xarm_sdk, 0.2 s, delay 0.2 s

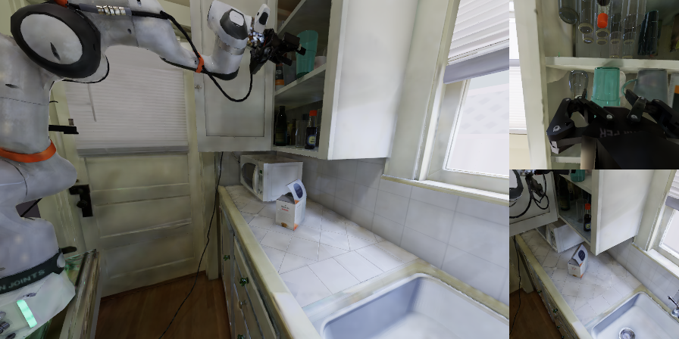R 799 -170 727, 91 -33 -23, 34 94 -2, 88. Camera 216 -617 415, 62 76 -19, 78 -63 1
arm.set_servo_cartesian([798.6, -169.9, 727.0, -175.9, 76.7, 164.1])
arm.set_gripper_position(850)

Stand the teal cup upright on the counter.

arm.set_servo_cartesian([841.6, -185.2, 727.8, -180.1, 77.2, 160.0])
